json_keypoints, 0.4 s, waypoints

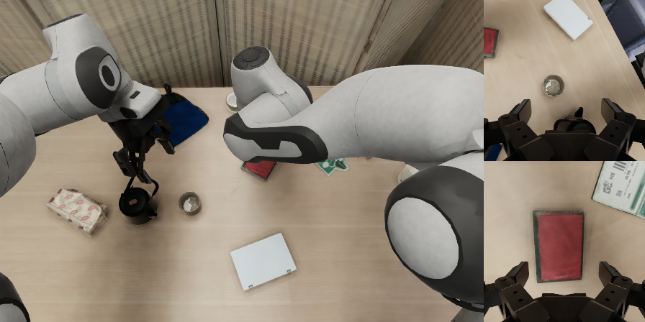R 534 -37 77, -6 -11 -99, -46 -88 12, 85. L 422 197 203, -37 -30 -88, -89 39 24, 85. Camera 121 -3 880, 42 2 -91, 2 -100 -2
{"right": {"points": [540.6, -24.5, 195.7, 558.1, 8.7, 70.2, 509.4, -83.5, 82.9]}, "left": {"points": [466.0, 233.0, 309.3, 375.6, 217.9, 215.8, 468.6, 176.9, 191.0]}}

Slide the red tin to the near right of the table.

{"right": {"points": [546.2, -28.5, 134.4, 563.8, 4.6, 9.0, 515.4, -87.2, 21.5]}, "left": {"points": [466.1, 232.9, 309.3, 375.5, 218.0, 215.9, 468.8, 176.9, 190.9]}}
